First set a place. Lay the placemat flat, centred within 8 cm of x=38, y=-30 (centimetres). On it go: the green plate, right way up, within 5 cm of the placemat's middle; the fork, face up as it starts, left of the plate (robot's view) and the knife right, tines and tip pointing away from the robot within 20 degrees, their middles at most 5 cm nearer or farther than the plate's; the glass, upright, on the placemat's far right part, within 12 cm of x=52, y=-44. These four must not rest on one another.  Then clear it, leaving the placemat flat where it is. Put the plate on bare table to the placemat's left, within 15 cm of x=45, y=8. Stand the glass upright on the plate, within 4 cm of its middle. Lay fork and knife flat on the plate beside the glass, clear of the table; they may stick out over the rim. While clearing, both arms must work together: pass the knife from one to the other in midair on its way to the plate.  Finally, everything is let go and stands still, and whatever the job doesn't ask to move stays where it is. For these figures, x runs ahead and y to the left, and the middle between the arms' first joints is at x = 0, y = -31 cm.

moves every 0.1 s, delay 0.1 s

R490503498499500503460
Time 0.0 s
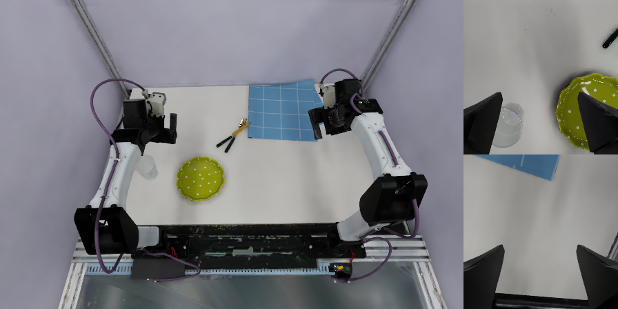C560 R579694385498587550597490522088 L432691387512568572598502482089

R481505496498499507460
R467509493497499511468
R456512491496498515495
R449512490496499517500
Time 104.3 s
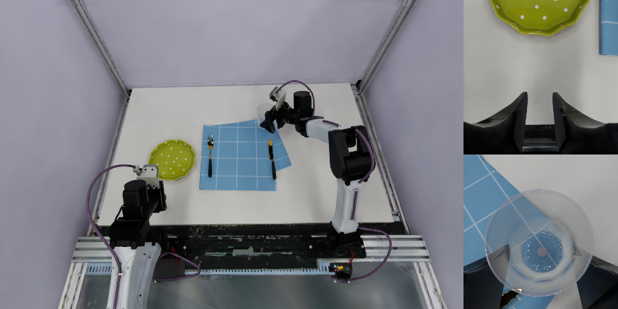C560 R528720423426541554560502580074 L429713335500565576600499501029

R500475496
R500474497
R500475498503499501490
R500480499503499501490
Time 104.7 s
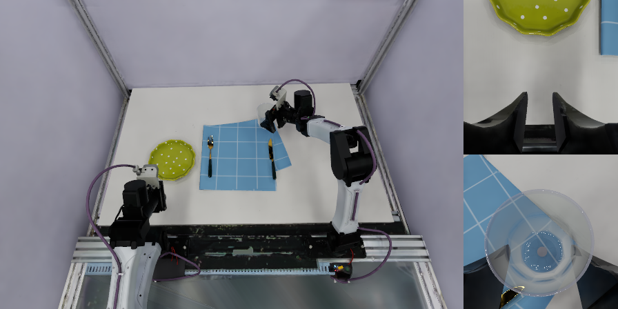C560 R528716422426540554560502580074 L429713335500565576600499501029

R499491499
R499503498
R500509498
R500509498
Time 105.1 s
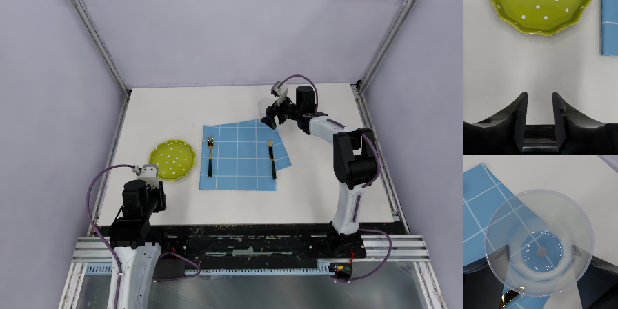C560 R528712423426539555560500580074 L429713335499565576600499502029

R500508498
R500508499
R500508499
R500507499
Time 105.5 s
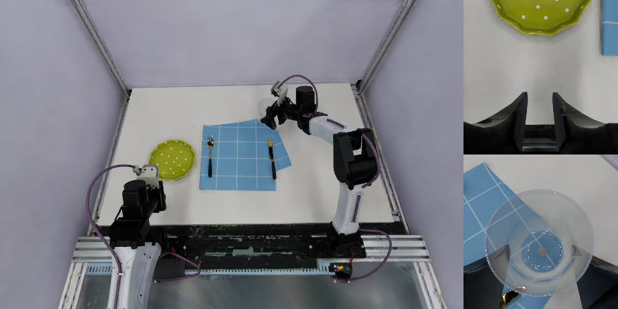C560 R528711422426538555559501580074 L429713335499565576600499501029

R500507500
R501508500
R501507500
R492507496
R483506493
R471504488
R461503485
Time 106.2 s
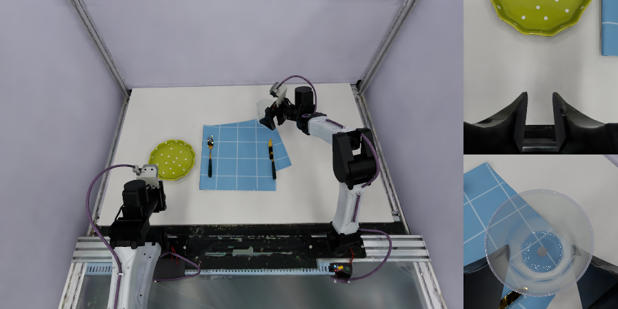C560 R524713421424539553558501582074 L429713335499564577600499501029

R458501484
R460497486501504500490
R463494489502506500490
R465492491502507501490
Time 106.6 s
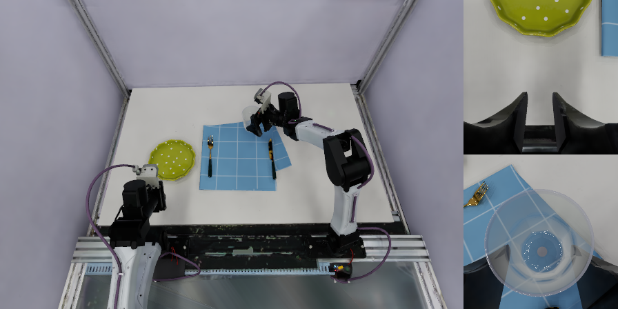C560 R510715414423541549555503584074 L429713335499564577600499501029

R465491491503507501490
R464491491503506501490
R464491491503506501490
R463491492503506501490
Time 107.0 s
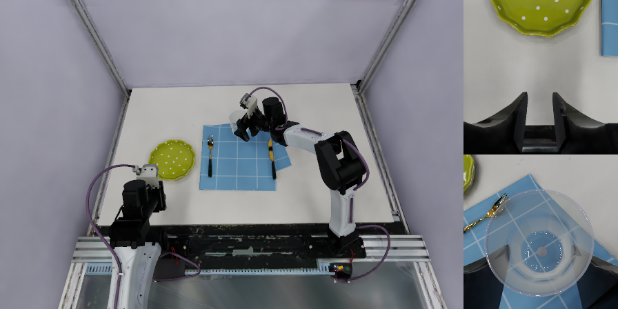C560 R497715408424542549555502584074 L429713335499564577600499501029

R462490494503507501490
R461489496503507502490
R460487498504507502490
R460485498504507503490
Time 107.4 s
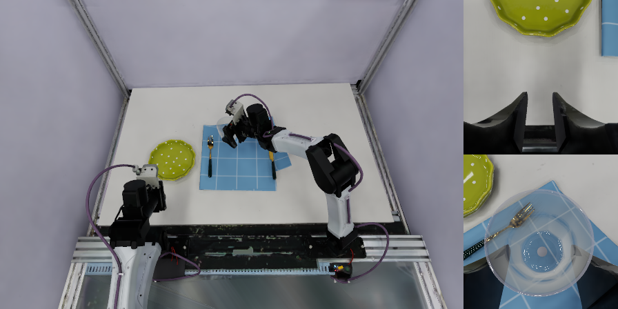C560 R485715401424543548555502584074 L429713335499564577600499501029

R460485498504507503490
R459485497503507503490
R459486496503507502490
R460488495502507502490
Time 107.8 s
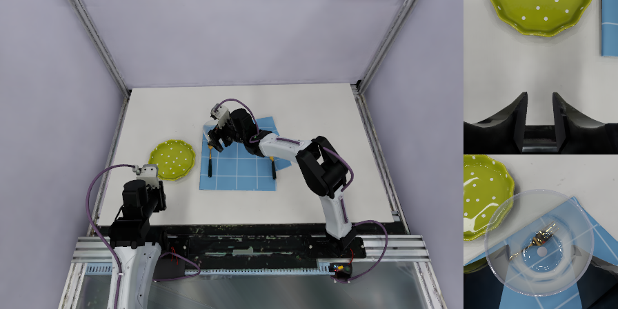C560 R471714397423541549555501584074 L429713335499564577600499501029

R461490494502506501490
R462492493501507501490
R462493494501507500490
R462492493501507500490
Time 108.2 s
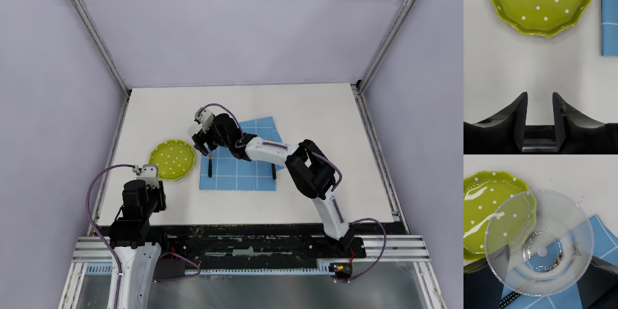C560 R458713392423541549554501584074 L429713335499564577600499501029

R462492493501507501490
R463492492501507501490
R463493492501507501490
R463493492501507500490
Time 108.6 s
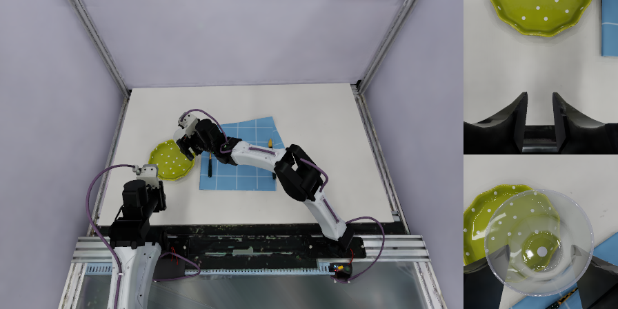C560 R444713387423540550554500584074 L429713335499564577600499501029

R463494492500507500490
R464496491500507500490
R475507495500507500490
R486517498500507500490
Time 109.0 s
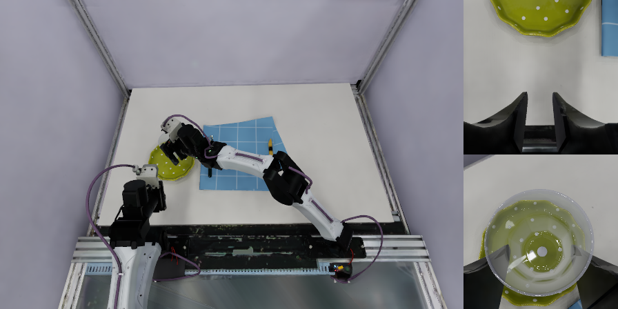C560 R431713383423540550554500584074 L429713335499564577600499501029

R497517503500507499490
R501516508501507500490
R502511509502507502490
R501508509502506503490
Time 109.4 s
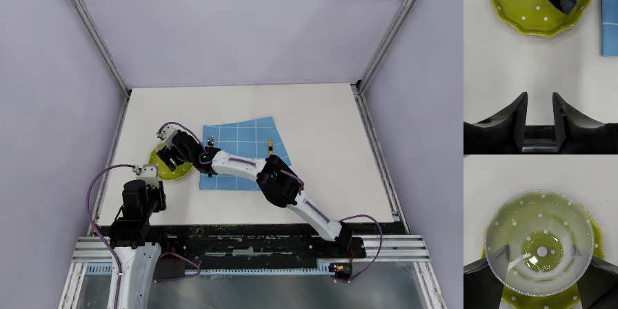C560 R430720381425543550555500583074 L429713335499564577600499501029

R501505508503506503490
R501507508502505503490
R501507508502505503490
R501508508502505503490
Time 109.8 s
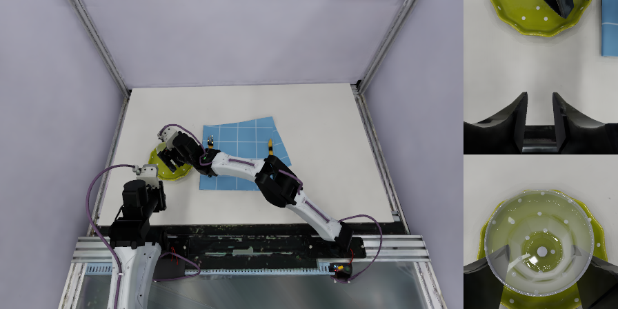C560 R430723381425543550555500583074 L429713335499564577600499501029

R501506508502505503490
R502506507502505502490
R502506507502505502490
R502506507502505503490
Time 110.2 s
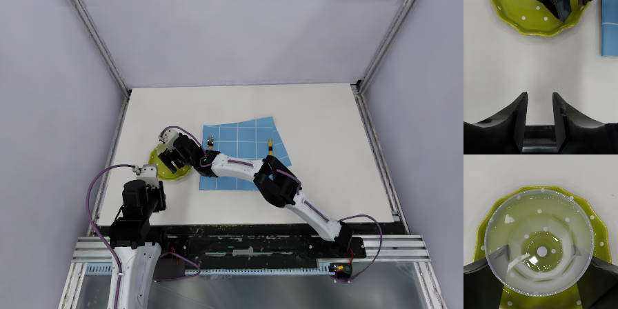C560 R430725381425543550555500583074 L429713335499564577600499501029

R501504507502505503490
R502503507502505502490
R501501507502505502490
R501498508502505503490
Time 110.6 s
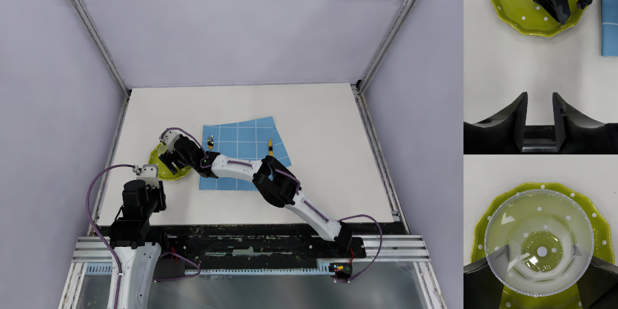C560 R430727381425543550555500583074 L429713335499564577600499501029

R501497508502505503490
R501497508502505503490
R502498507502505502490
R502500505501504501490
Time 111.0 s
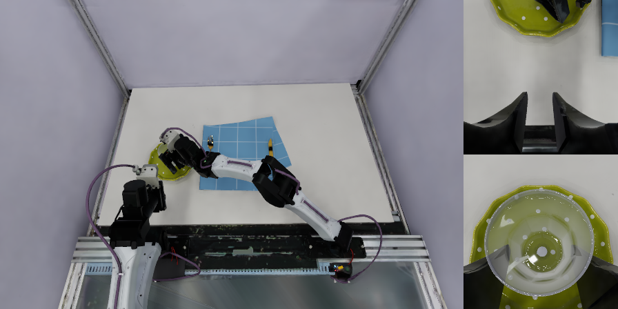C560 R430726382425541552557500582074 L429713335499564577600499501029

R502501503
hold
hold
hold
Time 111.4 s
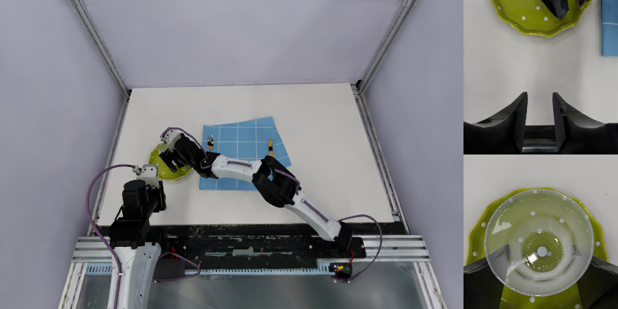C560 R431726384426540555560500580074 L429713335499564577600499501029

hold
R500501499500499500516
R500501499500499500516
R500500499500499500515
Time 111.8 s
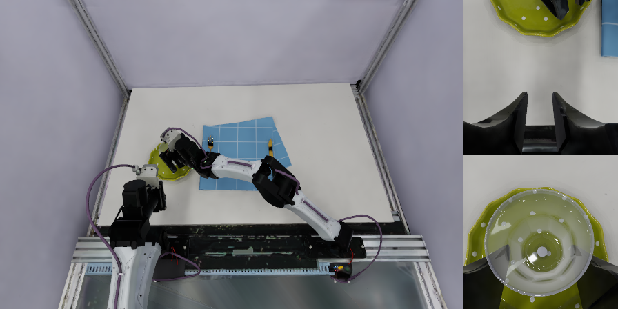C560 R431726384426539555560500580087 L429713335499564577600499501029

hold
R501502498
R501503498
R501502498
R501502498
R501502498
R506496495
R510489492
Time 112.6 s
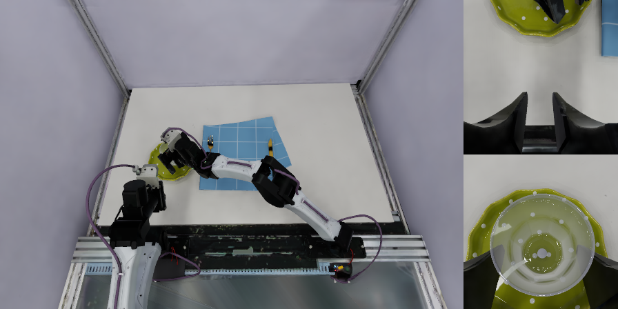C560 R431727383426540555560500580088 L429713335499564577600499501029

R515479489
R514457488502500503500
R512436489504500506500
R512432488505500507500
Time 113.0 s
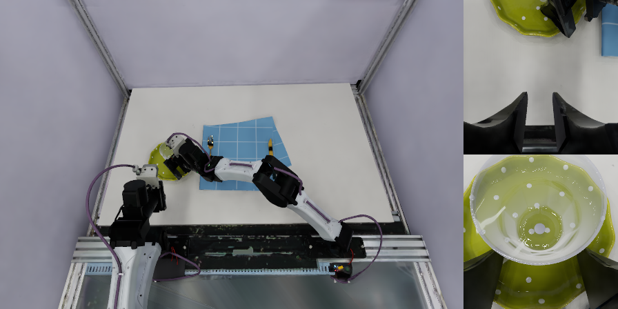C560 R437730380429546553560499580088 L429713335499564577600499501029

R514434485504500506500
R517440481503500505500
R522446481502502504460
R529451481502505503460
